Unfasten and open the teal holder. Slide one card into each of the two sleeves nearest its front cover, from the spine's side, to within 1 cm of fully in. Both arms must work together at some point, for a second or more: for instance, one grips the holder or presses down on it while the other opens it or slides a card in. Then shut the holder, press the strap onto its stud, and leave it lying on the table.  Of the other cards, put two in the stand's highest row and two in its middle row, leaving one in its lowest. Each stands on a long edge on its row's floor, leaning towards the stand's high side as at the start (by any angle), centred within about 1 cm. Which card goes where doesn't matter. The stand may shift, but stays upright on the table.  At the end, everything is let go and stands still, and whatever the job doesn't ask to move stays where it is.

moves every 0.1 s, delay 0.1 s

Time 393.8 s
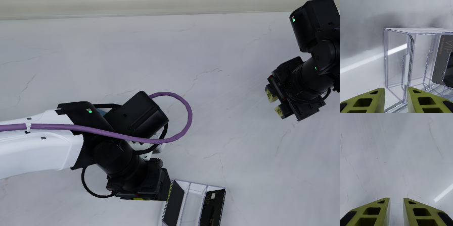C555 R553644356482594530545535418014 L495662314538592496591462482025

L499503503500501501520
L500505503499501501511
L500507503
L501508502498501502500
L501510502498501502500
L501510502498501503500
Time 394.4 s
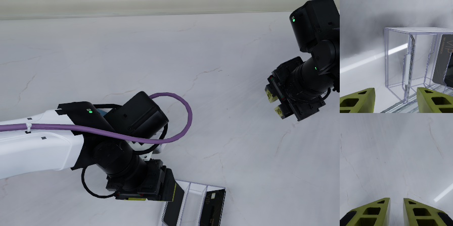C555 R553644356482594530545535418014 L495662314538592496591462483045

L501509503498501502500
L502507503
L502505503
L502504503
L502504503
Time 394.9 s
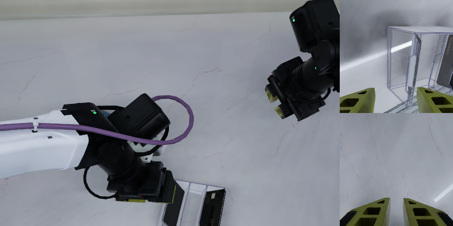C555 R553644356482594530545535418014 L495664314536593495591463483045

L502504503
L502503503
L503499503
L504497503
L503497502
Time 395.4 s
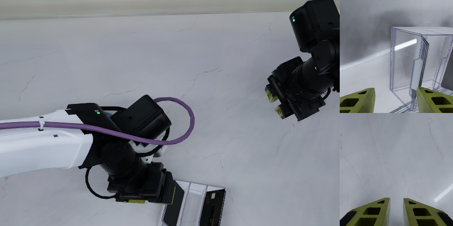C555 R553644356482594530545535418014 L495666315535593494592464483045

L502499501
hold
hold
hold
hold
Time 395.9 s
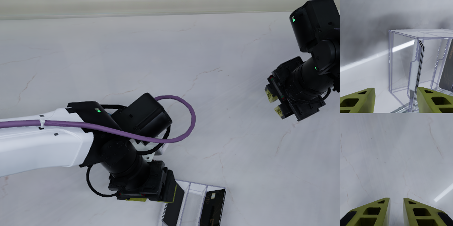C555 R553644356482594530545535418014 L495665315535593494592464482045

hold
L502500499
L502501499500501500500
L503502499
L503503498499501501500
L503502498
L502501497
L501500497
L501500497
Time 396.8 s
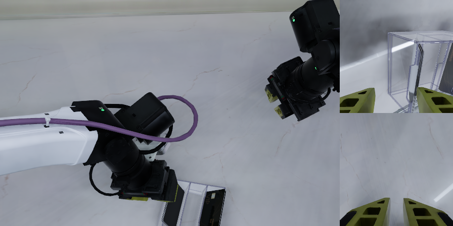C555 R553644356482594530545535418014 L496666316535594493592465483045

L501500497
L501500497
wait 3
L500501499
L500501498
L502500498
L503499498
L504499499
L505498500
L506498499
L506499498499498500500
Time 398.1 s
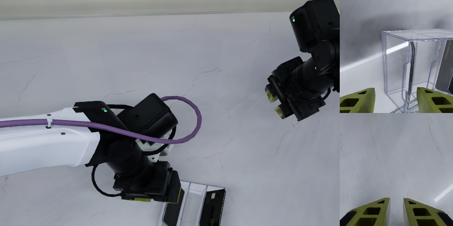C555 R553644356482594530545535418014 L498665315535593493591464481045

L504500499
hold
hold
hold
hold
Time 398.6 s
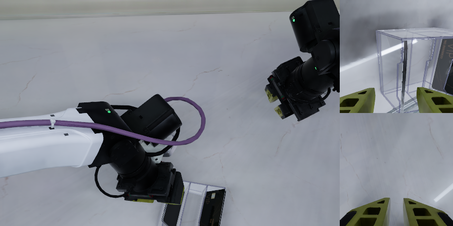C555 R553644356482594530545535418014 L499665314535593493591464481045

L496499502
L492498503501499499500
L489498503
L487498503
L486498503
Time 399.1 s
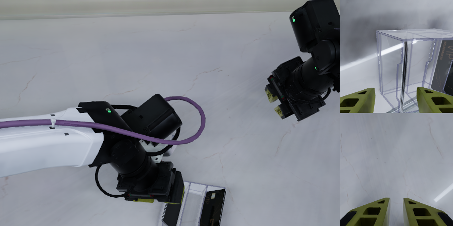C555 R553644356482594530545535418014 L499665315535593493592464482045

L488498501
L490498499
L493499498501501500500
L494500499
L495500499
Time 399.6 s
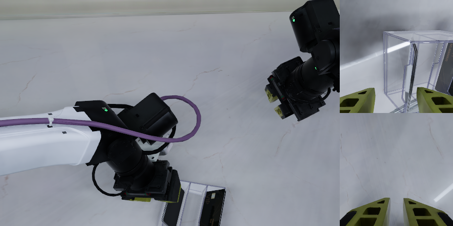C555 R553644356482594530545535418014 L497666315535593493592464484045

L496501499501502500500
L496502499
L497503499500502501500
L496503499
L496503499
L496503500
L496503500
L496503500
L496503500
L497503499
L497503499
L497503499
L497502499
L497502499
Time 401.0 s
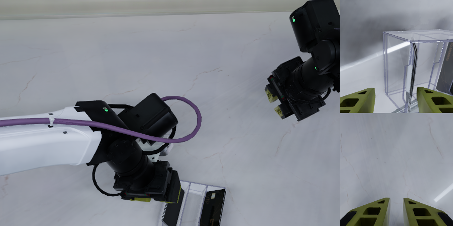C555 R553644356482594530545535418014 L497666315535593493592464482045

L497502499
L498502499
L498502499
L498501499
hold
hold
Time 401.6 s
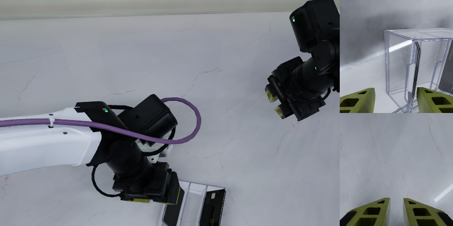C555 R553644356482594530545535418014 L497667315534594492592465481045

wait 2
L499498501501499499500
L499496501
L498495502
L498493504502499498500
L499493504502499498500
L499493503502499498500
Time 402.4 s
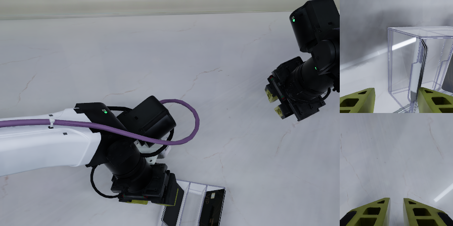C555 R553644356482594530545535418014 L496667314534594491592465482045

L500492502503499498500
L500492502503499498500
L500492503503499498500
L501492504503500498500
L502494504
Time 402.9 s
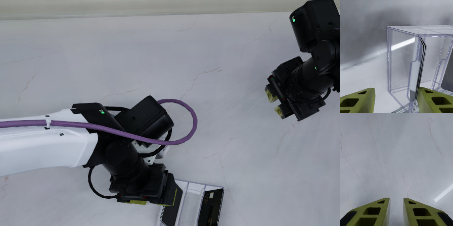C555 R553644356482594530545535418014 L495667314534594492592465482045

L501497503
L501498503
L501498502
L501499502
L501499502
L501499502
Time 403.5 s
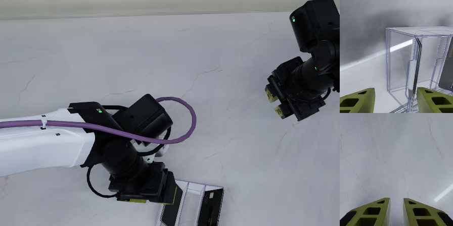C555 R553644356482594530545535418014 L495666314535593493592464482045

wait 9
L501500501
L500501501
L500502501499500500500
L500503500
L500503500
L500503499
L500503499
L500503499
L500503499
L500503499
L500503499
L500503499
L500503499
L501503498
L501503498
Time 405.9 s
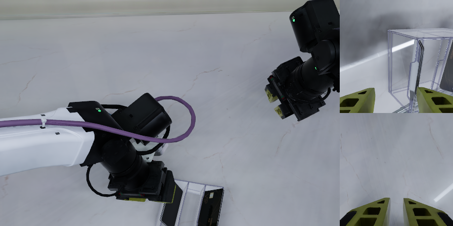C555 R553644356482594530545535418014 L495666315534594493592465482045

L501502499
hold
hold
hold
hold
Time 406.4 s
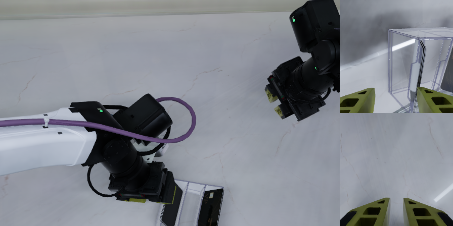C555 R553644356482594530545535418014 L495667315534594492592465482045

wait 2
L501501499
L502500499
L503500499
L505499498
L506498498
L508497498
L509496497
L508497496
L505498497
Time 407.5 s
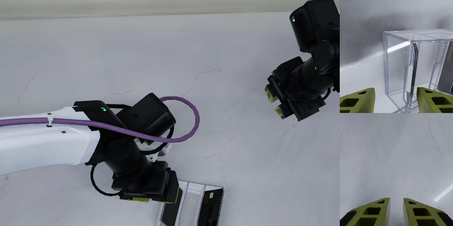C555 R553644356482594530545535418014 L497666315535593492592464481045

L502499498
L501499498
L501499498
L501499498
L501499498
hold
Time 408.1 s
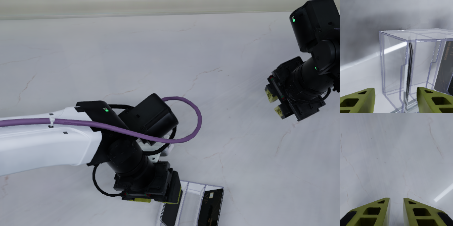C555 R553644356482594530545535418014 L497666315535593492592464482045

hold
hold
hold
L502500502500500500478
L506500502501500500478
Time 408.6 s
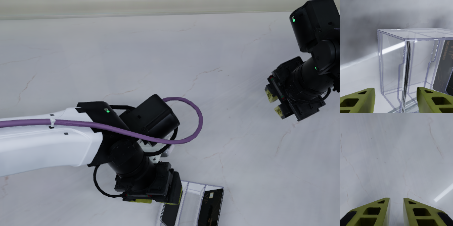C555 R553644356482594530545535418014 L498666314535593492592464483040

L506500502500500500488
L505503500
L504505499
L503505499
L502504499
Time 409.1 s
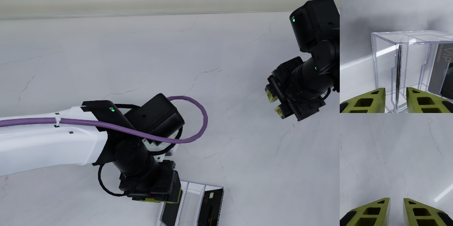C555 R553644356482594530545535418014 L500666314535593492592464482024

L501502501
L501502502
L501502502
L501501502
L501501502
L501500502
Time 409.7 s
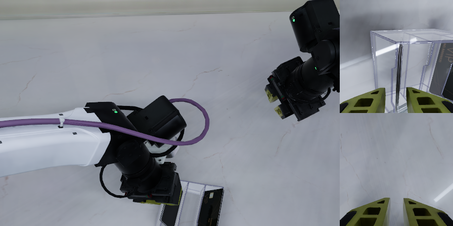C555 R553644356482594530545535418014 L500667314534593491592465483024

hold
hold
hold
hold
L500500500500501501495
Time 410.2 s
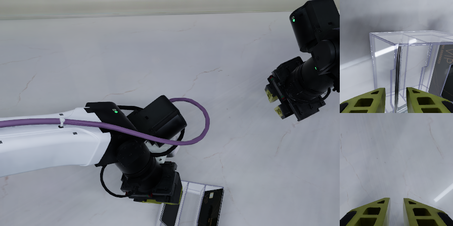C555 R553644356482594530545535418014 L500667314535593492592464483024

L500500500500501501495
L499500500500500501495
L498500498499500501495
L498501498499500501495
L498500498499500501495
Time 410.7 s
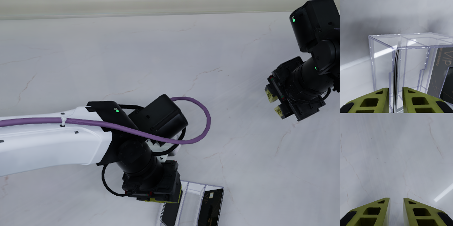C555 R553644356482594530545535418014 L501666315535593492592464483016

L498500498499500501495
L499500498499500500495
L499500499500500500495
L499500499500500500495
L499500499500500500495
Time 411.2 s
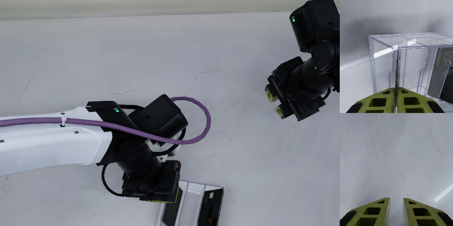C555 R553644356482594530545535418014 L501666315535593492592464483004

hold
L498501499
L498501499
L498501499
L498501499499500501508
L498501499
L498501498
L498501499
L498501499
L498501499
L498501499
L498501498
L498501498
L498501498
L498501499
L498501498
L498501498
L499498498501503503500
L499495498503506505500
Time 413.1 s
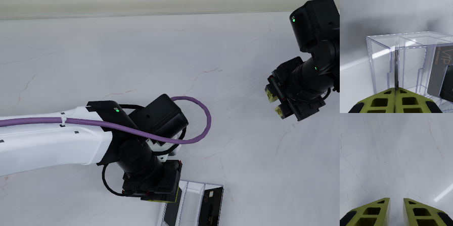C555 R553644356482594530545535418014 L501666315535593492592464482003

L501493498504505510500
L506492500506505513500
L510492502508503515500
L509494503509502517500
L506496503509500518500
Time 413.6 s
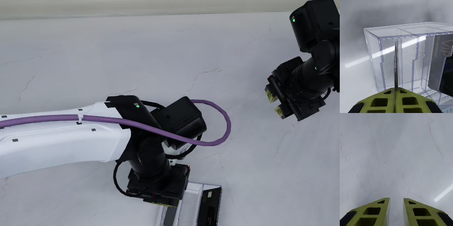C555 R553644356482594530545535418014 L502664312520598492595479476003

L506497504509499519500
L505497505508498518500
L505498505508497517500
L504499504507497513500
L504500504506498509500
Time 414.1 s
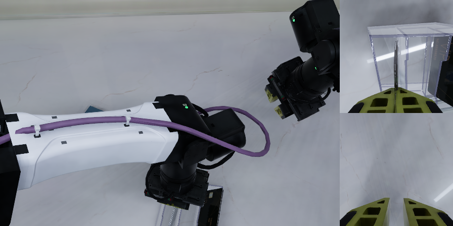C555 R553644356482594530545535418014 L504663312497600498596502474003

L504501504505498505500
L506502504505498502500
L507503504504498501500
L509504504504499500500
L509503504503499499500
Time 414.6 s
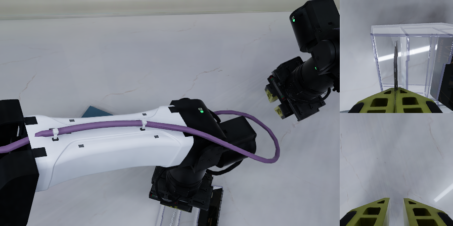C555 R553644356482594530545535418014 L504664311490600500596509475003

L508502505503499499500
L508501505504499498500
L508501505504499498500
L508501505504500498500
L508501505504500498500
L508501505503500498500
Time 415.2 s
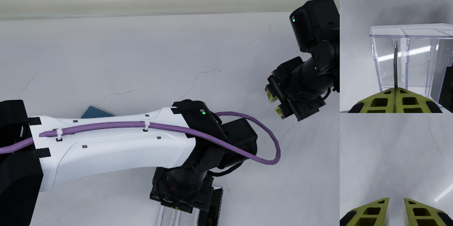C555 R553644356482594530545535418014 L504665311489599500596510475003

L508501504503500498500
L508500504
L506499503
L504499502
L502500501
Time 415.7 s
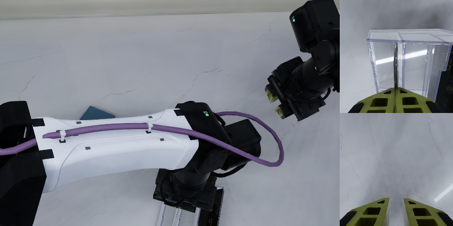C555 R553644356482594530545535418014 L506665312490599503596510475003

hold
hold
hold
hold
L500500500499500500523
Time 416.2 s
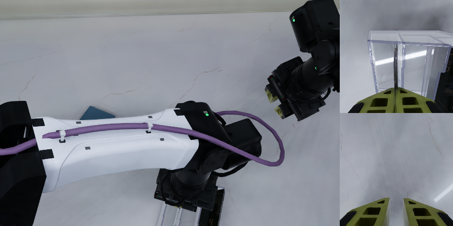C555 R553644356482594530545535418014 L506665313491600503596510475003

L500500500499500500523
L499500499499500500514
hold
hold
hold
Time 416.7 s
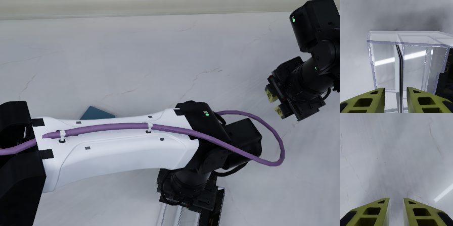C555 R553644356482594530545535418014 L507665313491600503596509475025

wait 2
L500500499
hold
L501496499500500499500
L501493499
L503489499501500497500
L504486499502500496500
L506486498502500496500
L509486497502500495500
L511486497502500495500
L512488496502500496500
L512490496502499496500
L509493497
